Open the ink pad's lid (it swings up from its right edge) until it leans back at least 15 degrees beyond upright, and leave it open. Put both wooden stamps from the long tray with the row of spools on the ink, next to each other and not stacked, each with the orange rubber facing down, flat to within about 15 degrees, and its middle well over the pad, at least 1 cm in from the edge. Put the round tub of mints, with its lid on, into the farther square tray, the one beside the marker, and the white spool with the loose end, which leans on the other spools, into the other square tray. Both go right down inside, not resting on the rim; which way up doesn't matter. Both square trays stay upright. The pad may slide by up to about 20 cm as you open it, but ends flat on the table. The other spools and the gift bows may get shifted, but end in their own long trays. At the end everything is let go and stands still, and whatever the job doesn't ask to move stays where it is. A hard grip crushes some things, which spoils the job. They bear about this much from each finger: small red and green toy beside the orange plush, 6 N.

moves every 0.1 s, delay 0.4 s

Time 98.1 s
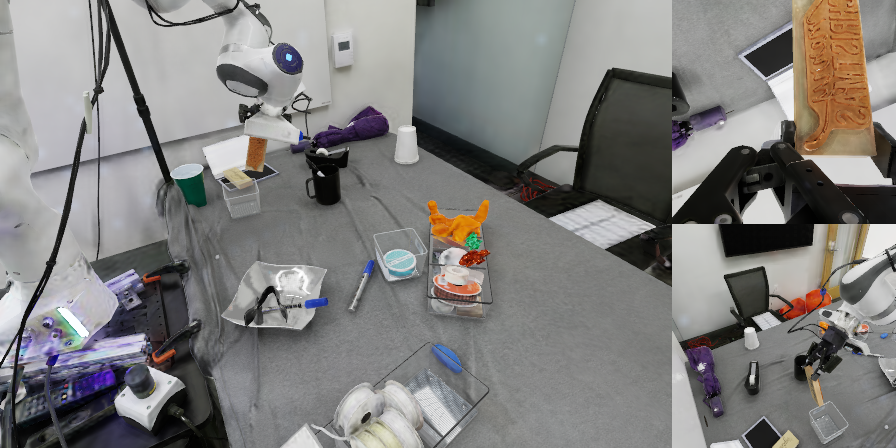C535 R433602524460564566409468475052e399489411

R496505582530487493490
R500519577524492496490
R503533573518497498490
R509540563512501500490
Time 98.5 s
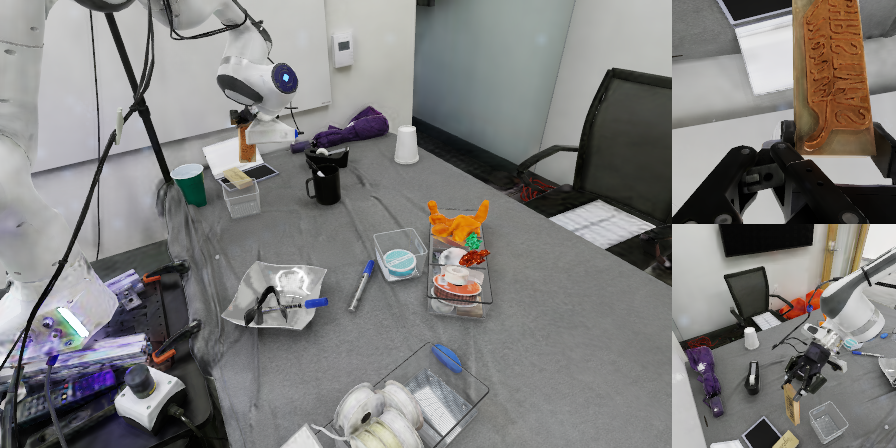C535 R420605543450551570415484450052e407498419

R513543554509504500490
R520532543507505501490
R526521535506506501490
R532508527506506500490
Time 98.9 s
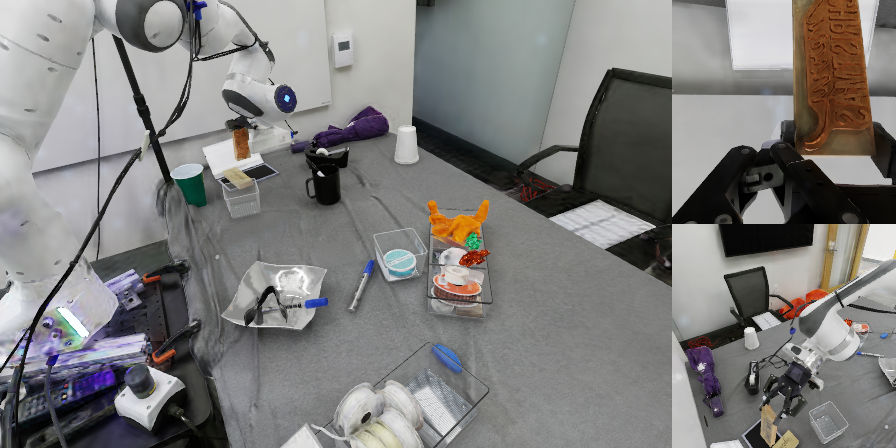C535 R410614559443542570421496438052e414511428

R532508519504505499490
R531508515504505498490
R530508514503505498490
R530508513503505498490
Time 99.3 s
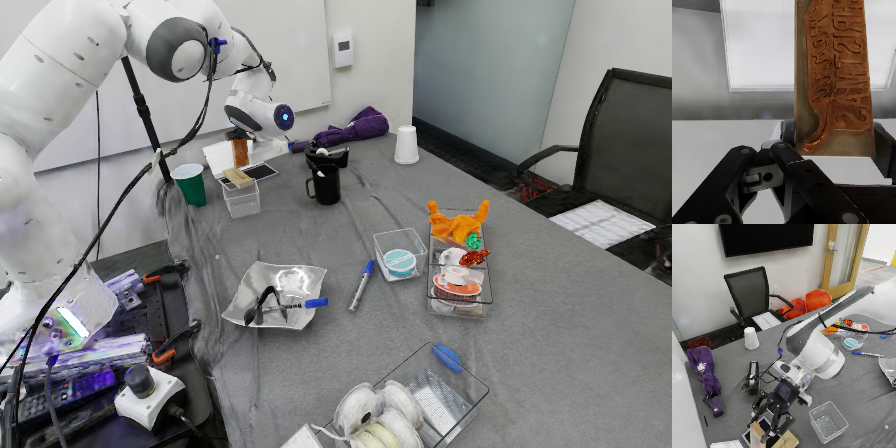C535 R407622566442539572421496438053e417521434

R530508513503505498490
R530508513503505498490
R530508513503505498490
R530501513503505498490
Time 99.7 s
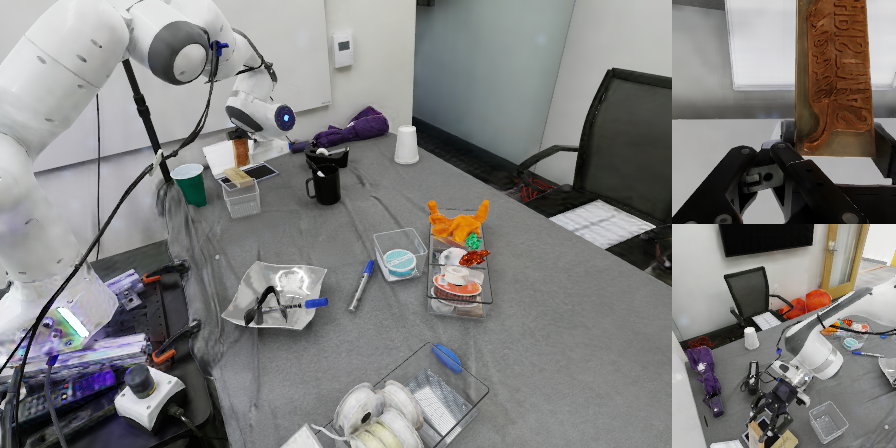C535 R408622567442539572421497439053e417522434

R530495513503505498490
R534494517504506498490
R538494520505506498490
R540494521506507498490
R540495522506507498490
R538497522506507499490
R538497522506507500490
R537497523506507500490
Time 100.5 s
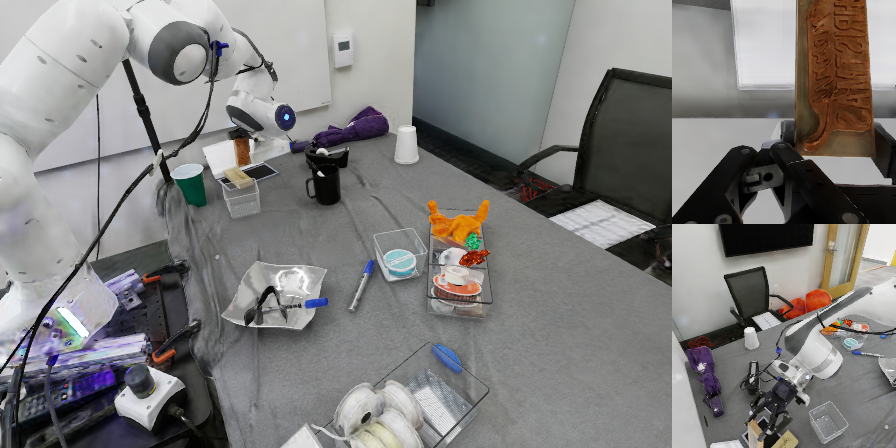C535 R409621568444539573420498439053e417523434

R537496523506507500490
R535495521505506500490
R533495519505506500490
R532494517505506500490
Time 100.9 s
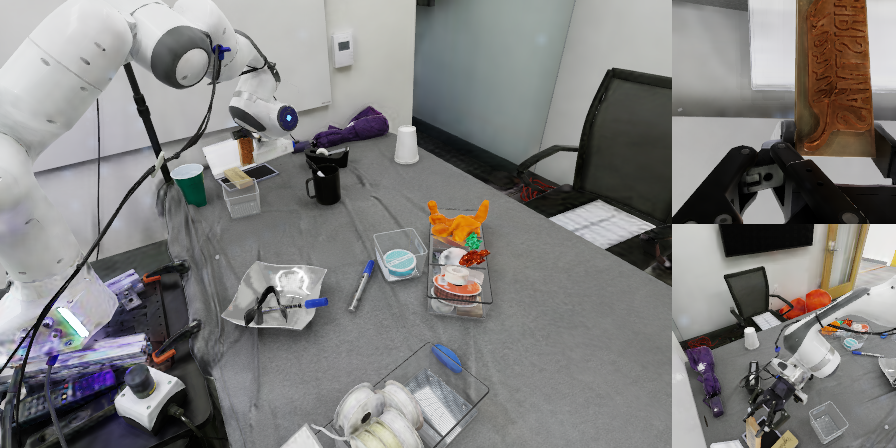C535 R412622569445538574420500441053e418524435

R531494516504506499490
R530494515504505499490
R530493515504505500490
R527494514504505500490
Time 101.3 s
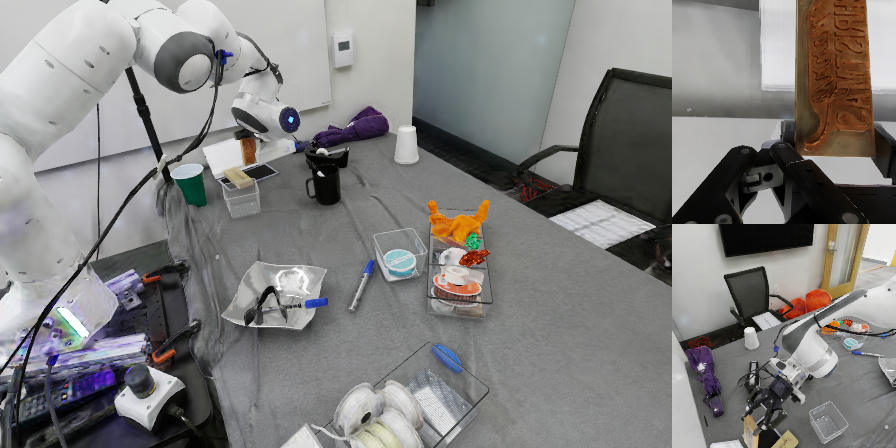C535 R413623571446537575419500441053e418526435

R523494511504504500490
R516494508503502499490
R509494505
R503495502
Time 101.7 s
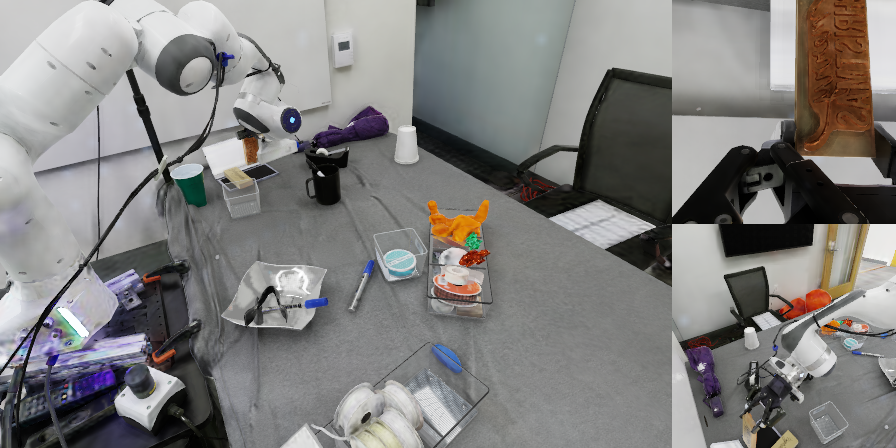C535 R417622573448536577418501443053e419527436

R499496500
R497498499
R496499498
R497500497
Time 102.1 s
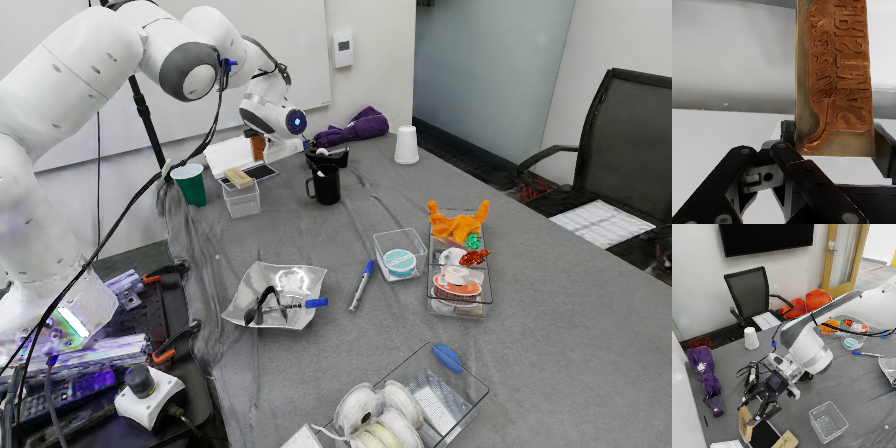C535 R422621575450535579416503446053e419530436

R498500497
R499500497
R500500497
R500500497
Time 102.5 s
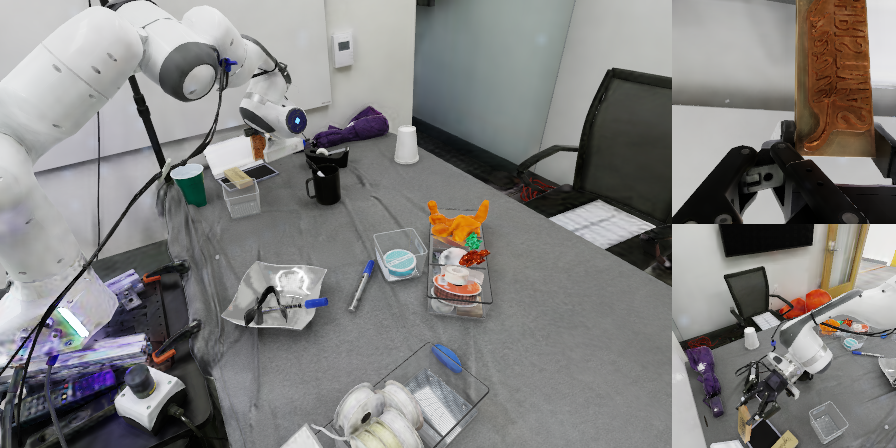C535 R421621575450534579416503445053e419529436

R499500497
R499499498
R499499498
R499499498
R499499498
R499499498
R499499498
R499500498
R499500498
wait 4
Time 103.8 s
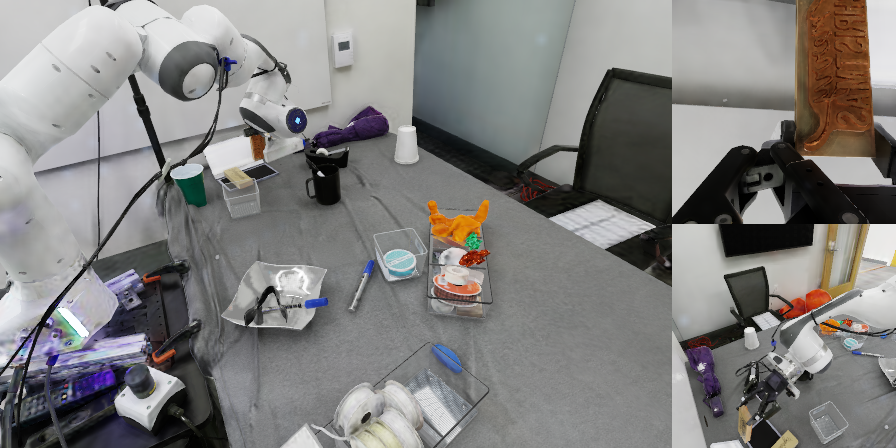C535 R421621575449535579417503445052e419529436

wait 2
R491503497499499501490
R482506495498498502490
R476509492497497502490
R473510492496497502490
R481510493496497500490
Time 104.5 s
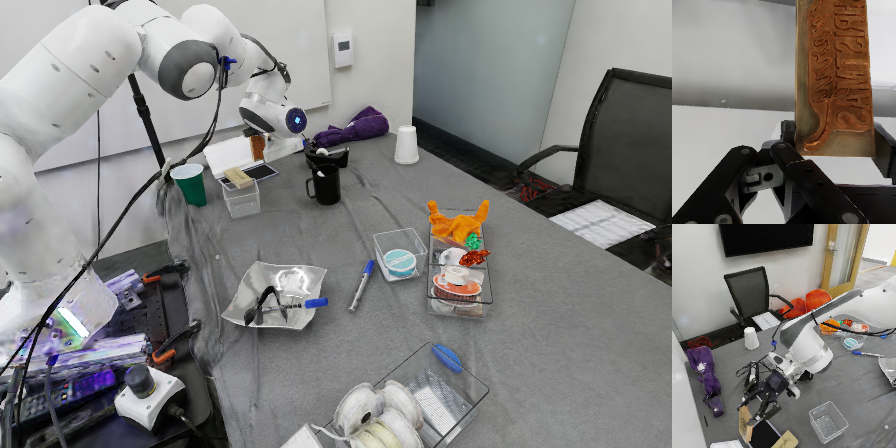C535 R420621574449535579417503445052e419529436

R490511494496498499490
R499510494496500498490
R505510493495501497490
R508509491494501496490
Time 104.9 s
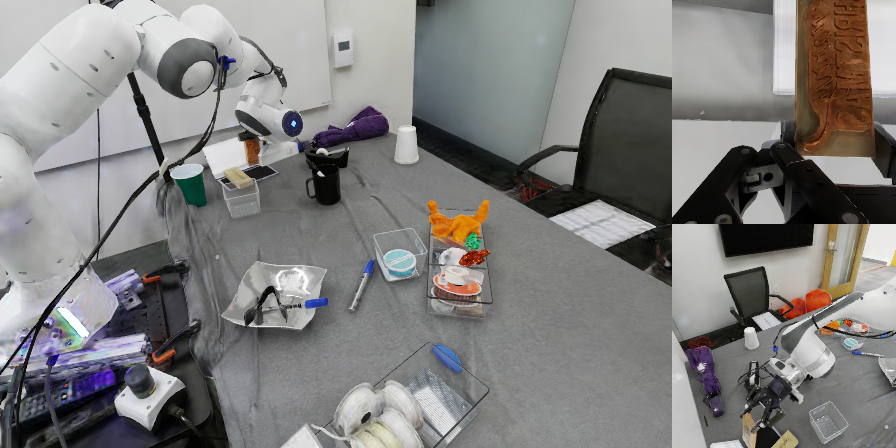C535 R414625571446536576419500442052e419528436

R508508490493501496490
R509508489492501495490
R509510488491501495490
R509512488491502494490
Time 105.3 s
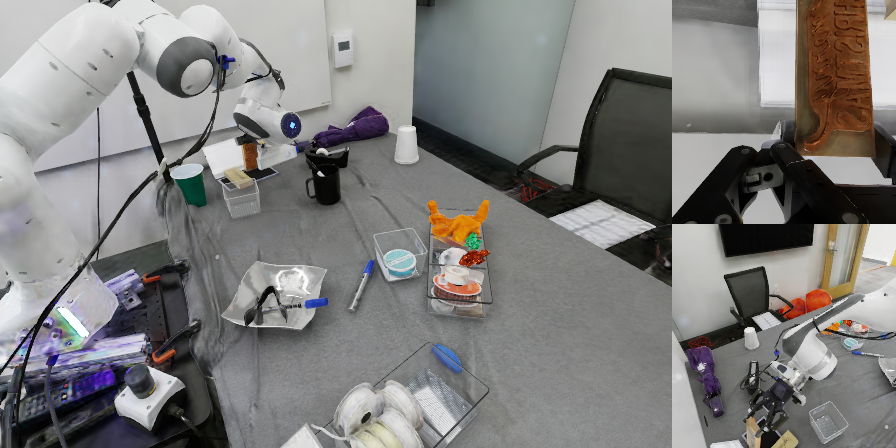C535 R414627569446539574419500441052e418527436

R509513487490502494490
R509515486490502493490
R510516485490501493490
R510518485490501493490
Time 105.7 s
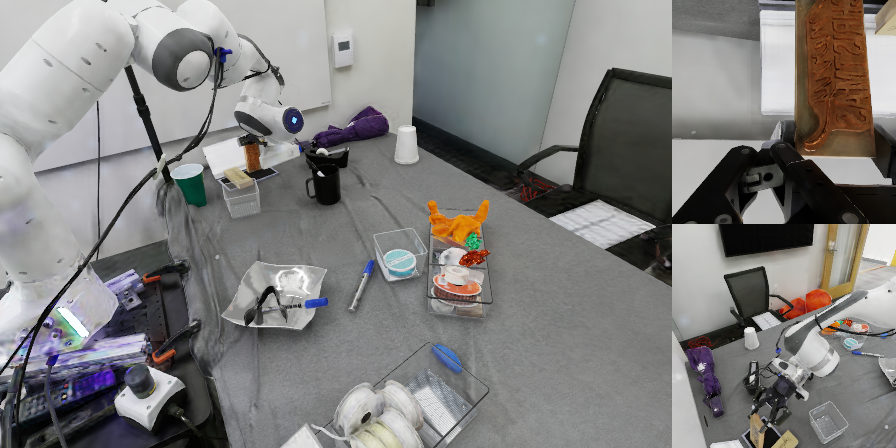C535 R417628565447545572420500441052e417524435

R511519484489502493490
R511521483489502493490
R511522483488502492490
R511524483488502491490
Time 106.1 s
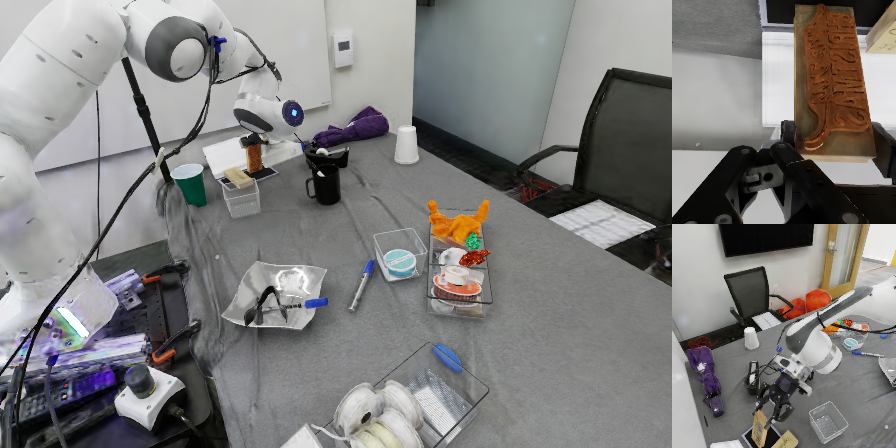C535 R420629562449552568420500440052e416521435

R510526483487502491490
R509528484486501490490
R508530484486501490490
R505535487485501489490
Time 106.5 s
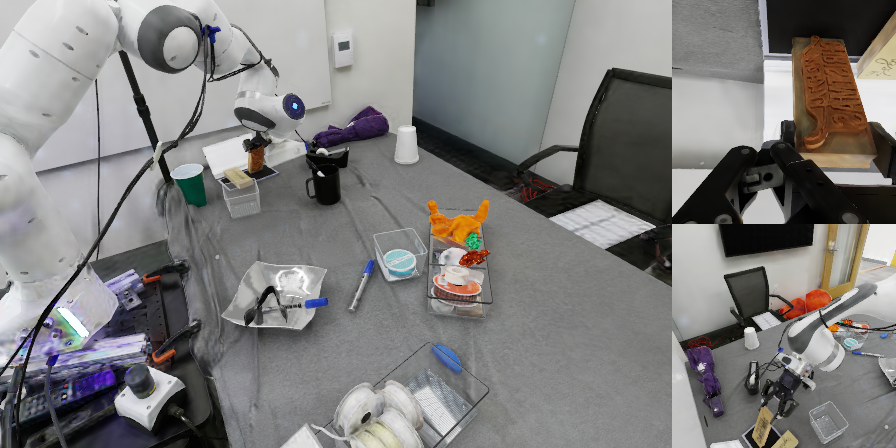C535 R424632556453561564420500441053e414518435

R502539491484501488490
R498540497485501489490
R494538502487501490490
R493534507489501491490
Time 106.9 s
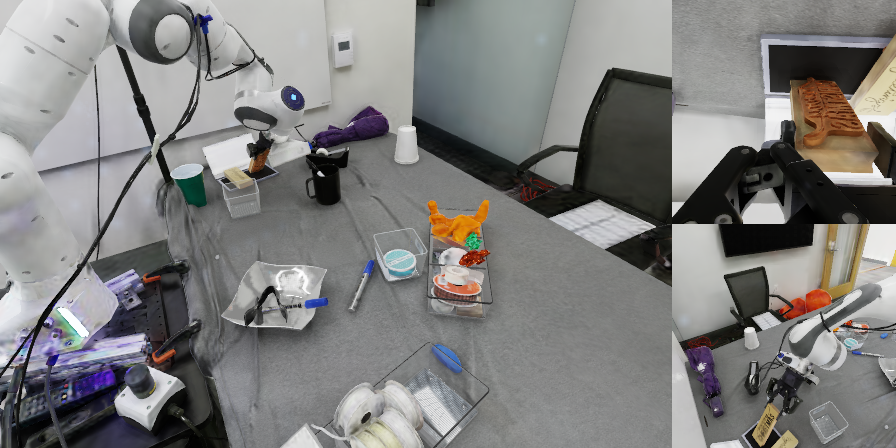C535 R428637551459572555419499441053e410517437

R494527509493501494490
R496526510496501496490
R499524511
R501525510
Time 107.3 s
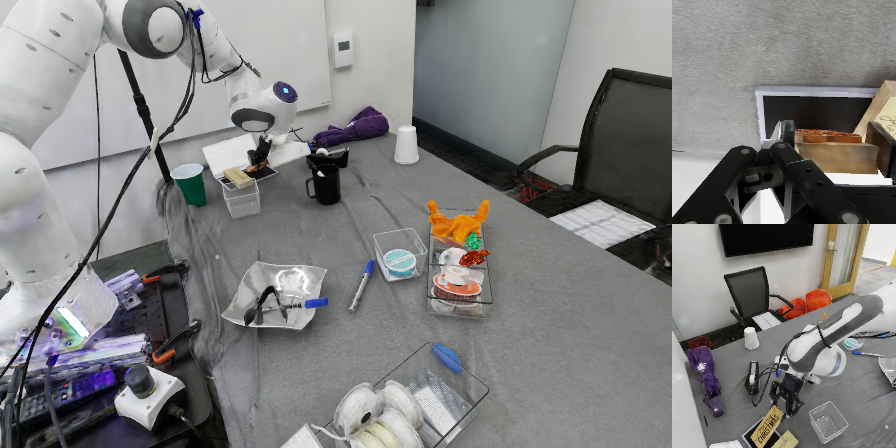C535 R429645548466583544419499441053e406517441

R501525511
R500525513
R499524514
R499522515
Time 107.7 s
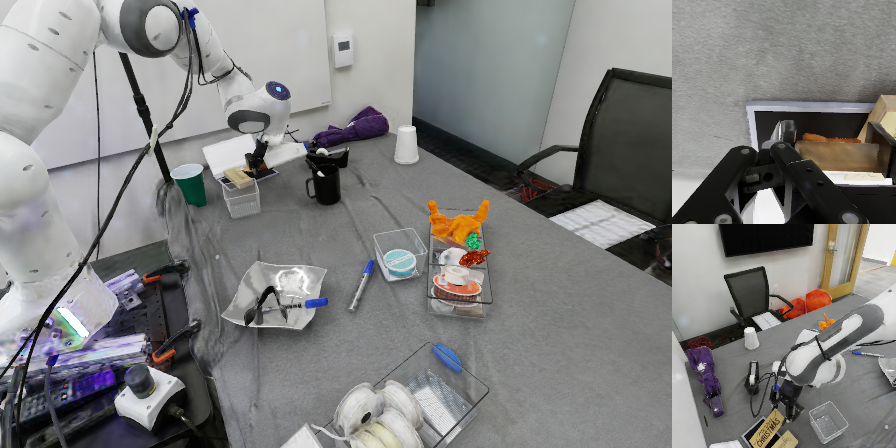C535 R428648547468586541419499441053e403518444

R499519515
R499516515
R499514515
R499513515
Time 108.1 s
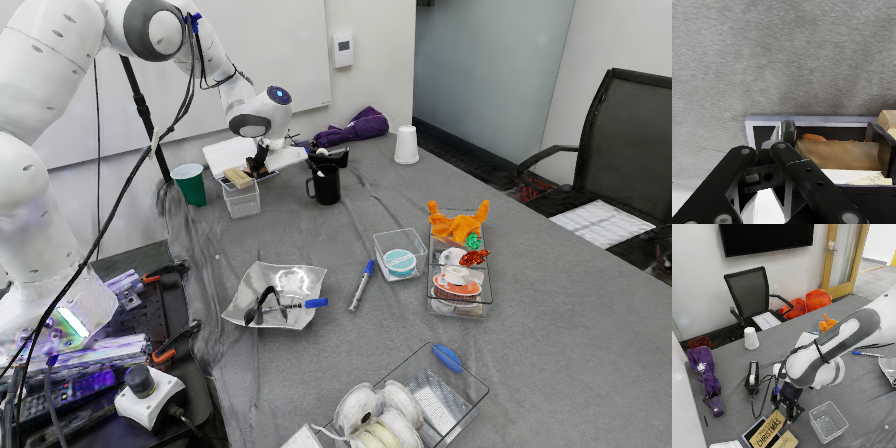C535 R428651547469586540419498441053e404520444

R498511514
R498509510
R499505506
R500501502
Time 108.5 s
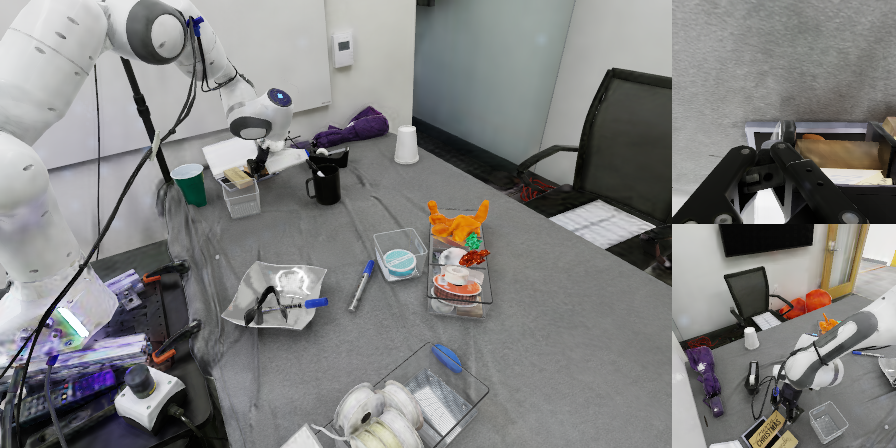C535 R428653548469586541419499441053e404522445

R501498500
R501496499
R500496498
R500497498
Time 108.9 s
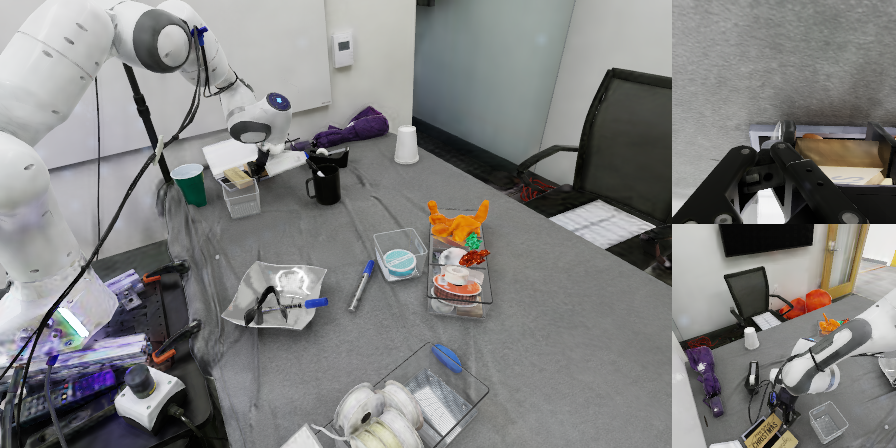C535 R427656551470586541419500441053e404525447

R500497498
R500497498
R500497498
R500497498
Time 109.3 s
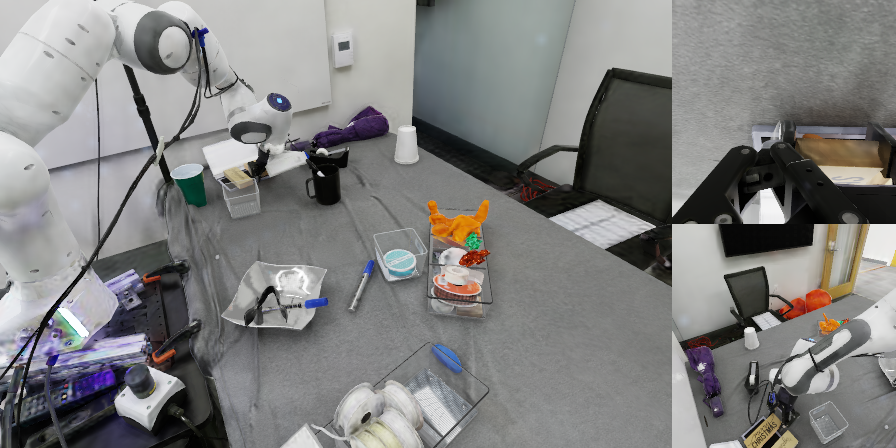C535 R428656551470586542419500442052e404525447

R499497498
R499497498
R498497498
R498498498
R498499497
R498500497
R498500497
R498500497
R498499498
R499499498
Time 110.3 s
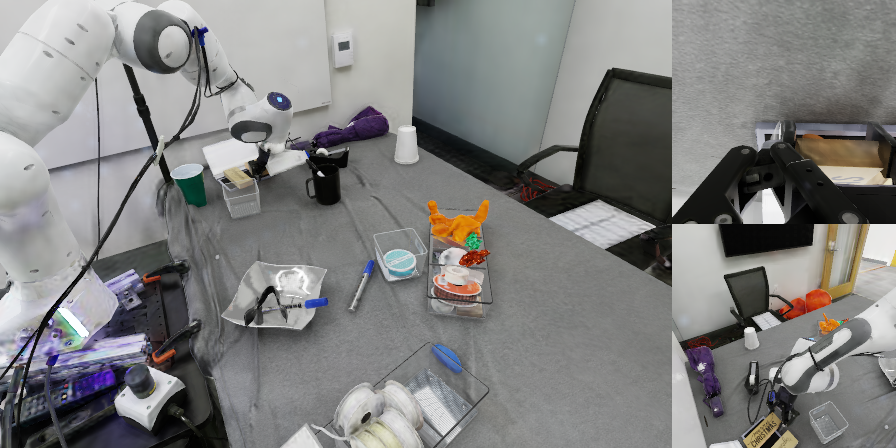C535 R428655551470586542419500442052e404525447

hold
hold
hold
hold
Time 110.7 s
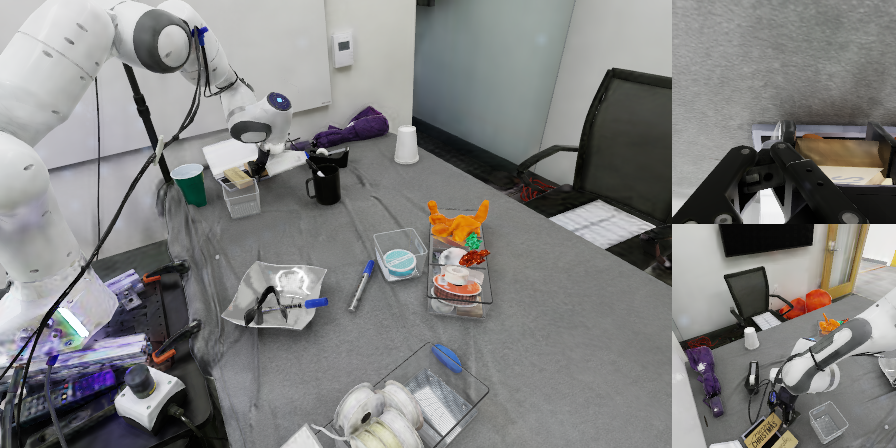C535 R428655550470586542419500442052e404524447

hold
R500501501499500500517
R500500501499500500517
R500500501500500500517
R501500501500500500512
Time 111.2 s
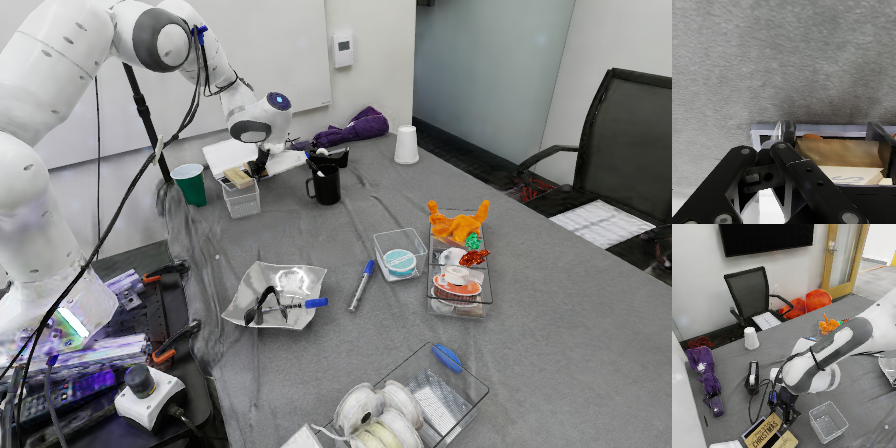C535 R428655550470586541419499442052e404524446

hold
R501502501
R501502501
R501502501
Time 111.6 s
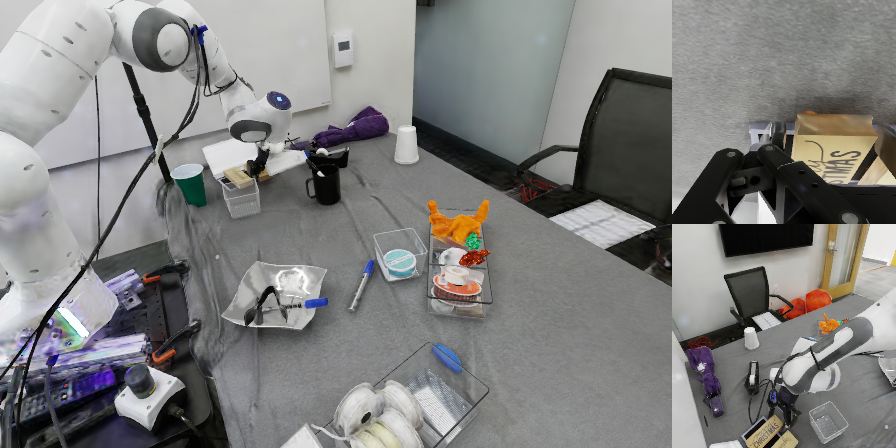C535 R427655550469586541419499441070e404524446

R501502501
R501502501
R501502501
R501502501
R501502501
R501502501
R500502502
R500502502
R500502502
R500502502
R500501502
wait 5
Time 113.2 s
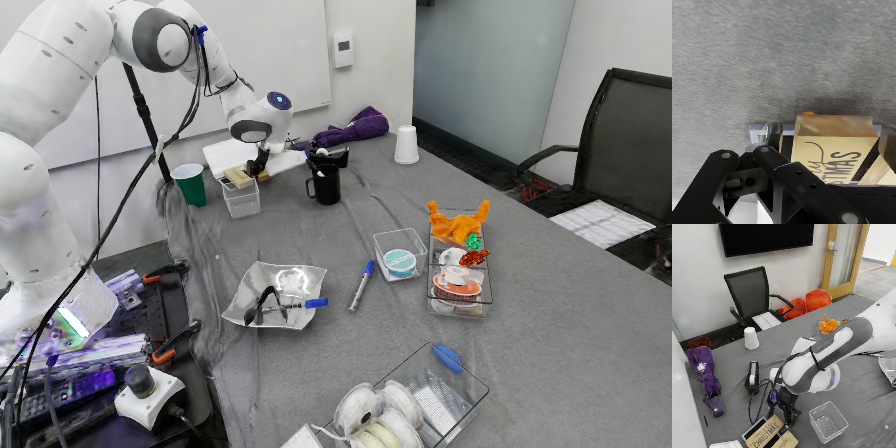C535 R427655550469586541419499441070e404524446

hold
R501480497
R503460495
R503435489
R502416481
R502407467
R503406455
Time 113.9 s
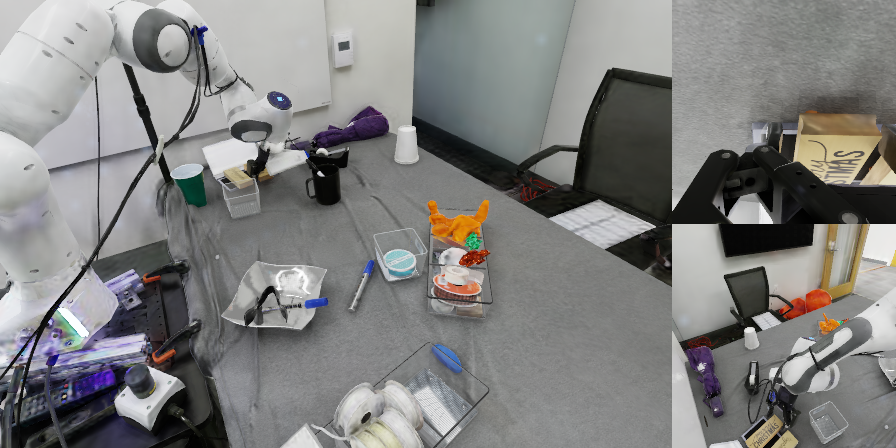C535 R428654551470586542419499442070e404522445

R511420437494504501500
R519434424491508502500
R527456414488512504500
R532471409486514505500
